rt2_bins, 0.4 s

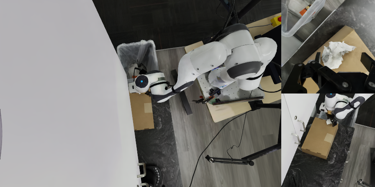R 590 -117 308, -2 4 -100, -53 85 4, 88. Camera 647 -19 1367, -3 -8 -100, -94 35 0

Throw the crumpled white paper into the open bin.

0 128 128 125 127 128 128 0
